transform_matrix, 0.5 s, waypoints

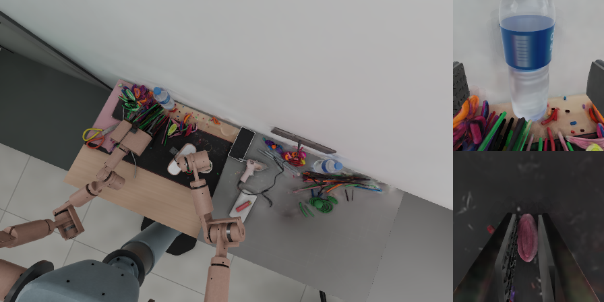R 521 -27 21, 7 24 -97, 94 -35 -1, 13. L 651 150 134, 95 -20 -24, -21 -98 -1, 81. Camera 534 -262 1249, 7 3 -100, 33 -94 0
right matrix: 0.339 0.938 0.074 0.521 0.907 -0.347 0.240 -0.027 0.251 -0.014 -0.968 0.021; gripper: 0.013
left matrix: 0.237 -0.206 0.949 0.651 -0.056 -0.978 -0.199 0.150 0.970 -0.006 -0.243 0.134; gripper: 0.081

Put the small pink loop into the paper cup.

right matrix: 0.336 0.938 0.079 0.522 0.908 -0.345 0.237 -0.035 0.249 -0.008 -0.968 0.056; gripper: 0.010
left gripper: 0.082
